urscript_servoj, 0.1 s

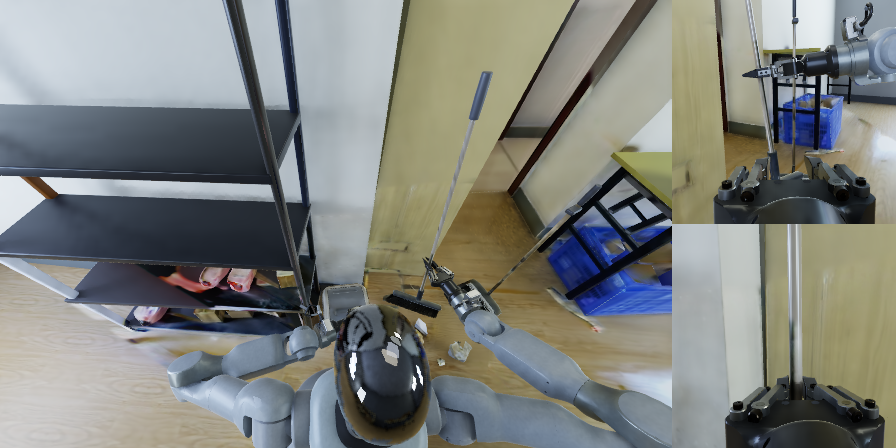R joints -29 -27 -24 134 92 21 7, 479 -300 641, 94 32 -14, 33 -95 2, 12. L joints 22 -29 39 -141 -56 12 -9, 310 -98 562, 39 -90 -17, -92 -40 0, 38. Camera -49 64 1491, 65 -2 -76, -3 -100 -1
servoj([-0.5026, -0.4657, -0.4156, 2.3445, 1.6115, 0.3698, 0.1163]) # right
rq_move(222) # right
servoj([0.3924, -0.5115, 0.6773, -2.4623, -0.9687, 0.2160, -0.1591]) # left
rq_move(155) # left

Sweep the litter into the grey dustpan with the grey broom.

servoj([-0.5450, -0.3833, -0.3891, 2.3924, 1.5393, 0.3358, 0.3237]) # right
rq_move(255) # right
servoj([0.4482, -0.4126, 0.6992, -2.4708, -0.9249, 0.1511, -0.1327]) # left
rq_move(153) # left
